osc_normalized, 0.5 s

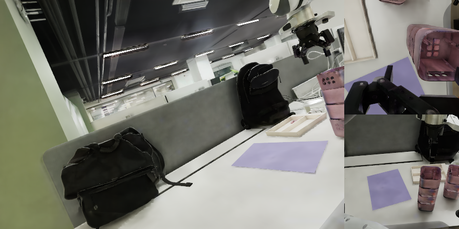R 415 -265 338, -5 0 -100, -99 10 5, 83. Camera -83 600 399, 95 -30 -7, -31 -88 -36

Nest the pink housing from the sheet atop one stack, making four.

[0.001, 0.000, -0.003, 0.000, 0.000, 0.000, -1.00]
